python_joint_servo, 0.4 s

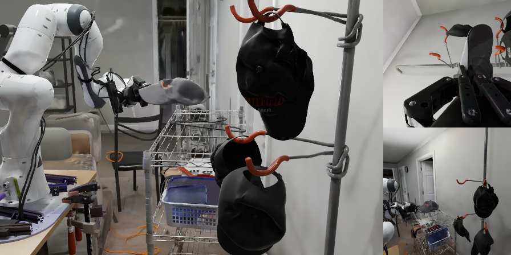R joints 71 33 2 -111 -69 53 64, 358 313 235, 54 -78 31, 29 -17 -94, 7. Camera 575 -1095 417, -3 97 -23, 100 4 0
arm.servo_j([1.234, 0.571, 0.044, -1.936, -1.210, 0.924, 1.110])
arm.gripper.move(0.007)

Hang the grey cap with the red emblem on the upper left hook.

arm.servo_j([1.185, 0.375, -0.059, -2.091, -1.299, 0.794, 1.165])
arm.gripper.move(0.000)
